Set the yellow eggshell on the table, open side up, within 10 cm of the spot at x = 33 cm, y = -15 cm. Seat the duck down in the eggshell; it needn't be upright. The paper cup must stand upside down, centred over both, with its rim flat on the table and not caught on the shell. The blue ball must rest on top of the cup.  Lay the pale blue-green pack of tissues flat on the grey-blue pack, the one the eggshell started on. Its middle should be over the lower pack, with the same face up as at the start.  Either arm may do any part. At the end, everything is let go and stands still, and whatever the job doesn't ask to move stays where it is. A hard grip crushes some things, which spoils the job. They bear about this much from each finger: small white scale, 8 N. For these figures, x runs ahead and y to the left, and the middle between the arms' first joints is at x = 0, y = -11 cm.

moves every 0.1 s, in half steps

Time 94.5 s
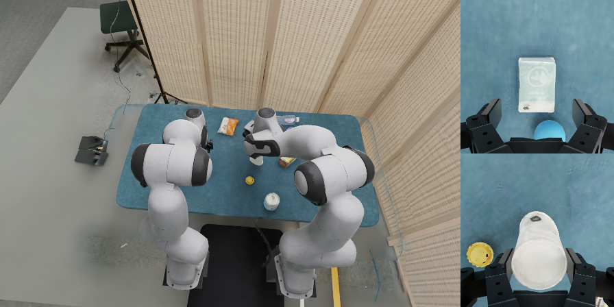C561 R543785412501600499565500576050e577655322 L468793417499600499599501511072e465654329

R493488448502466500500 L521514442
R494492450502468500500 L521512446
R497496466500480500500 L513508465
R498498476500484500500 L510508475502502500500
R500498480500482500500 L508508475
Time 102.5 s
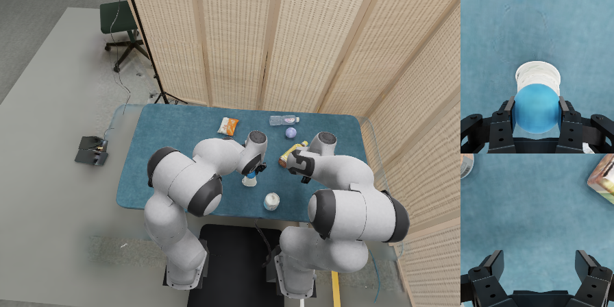C561 R598783382500600500526500597070e581646292 L533788386500600500600500509038e475651317

L502510504
L500514504
L500512504
L500504502
hold
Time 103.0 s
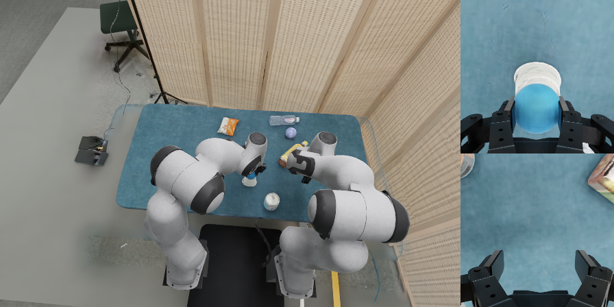C561 R599783381500600500525500597070e581646292 L534791386500600500600500509038e477652318

hold
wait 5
L500498502500500500534
L500496500500500500534
L500480500500500500534
L500466500500500500527
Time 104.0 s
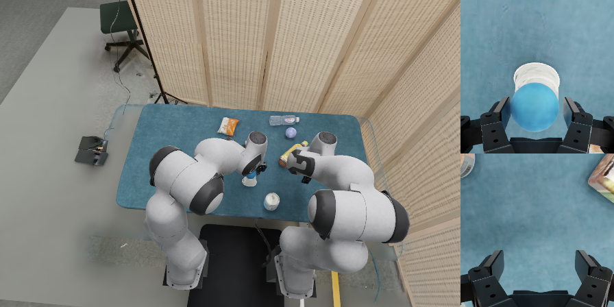C561 R599783381500600500525500597070e581646292 L534789386500600500600500510058e475651317

L498442500500500500518
L498430500500500502509
L498430498
L500438498
L500458498
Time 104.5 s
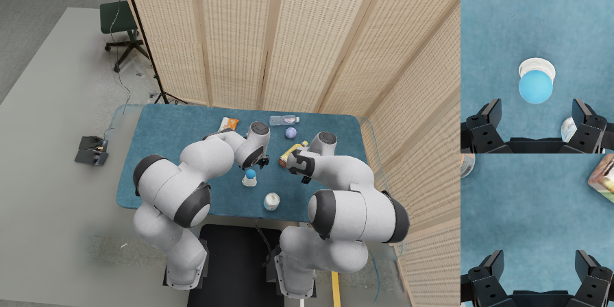C561 R599783381500600500525500597070e581646292 L534772386500600500600500510072e468648309

L498468500
L498484500
L500496500
hold
hold
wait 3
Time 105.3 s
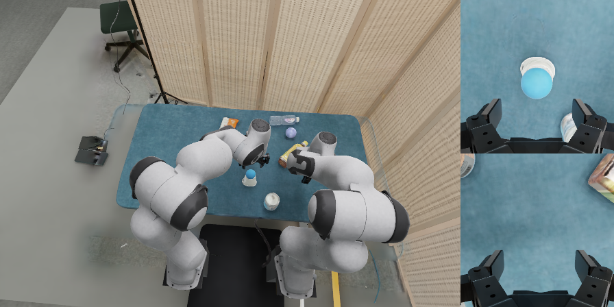C561 R599783381500600500525500597070e581646292 L534769386499600500600501510072e467648307

hold
hold
hold
hold
hold
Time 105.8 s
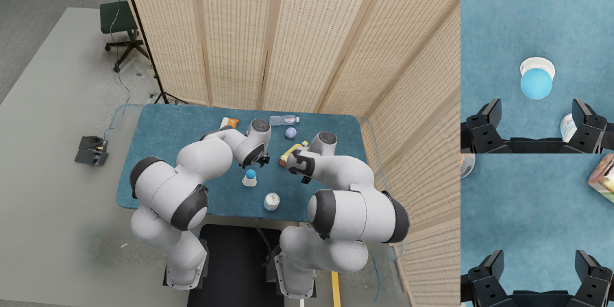C561 R599783381500600500525500597070e581646292 L534769386499600500600501510072e467648307

hold
hold
hold
hold
hold
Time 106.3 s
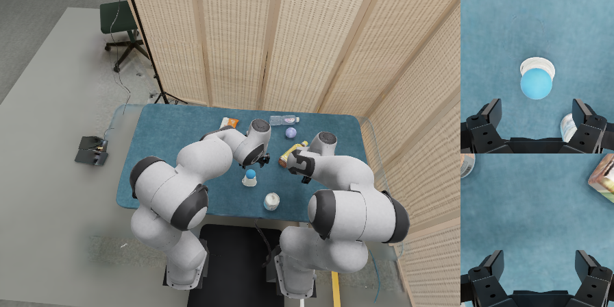C561 R599783381500600500525500597070e581646292 L534769386499600500600501510072e467648307

done
